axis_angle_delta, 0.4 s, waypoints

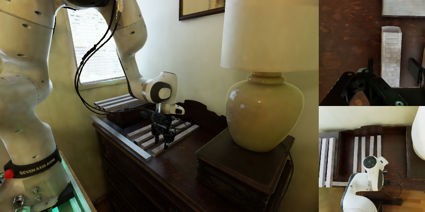R 451 -92 19, -17 -1 -99, -4 100 -1, 59. Camera 5 -563 463, 64 69 -35, 73 -68 -1

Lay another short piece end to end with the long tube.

position: 0.3 0.2 -1.5; rotation: 0.35 0.32 -0.88 0.9; gripper: 5.4
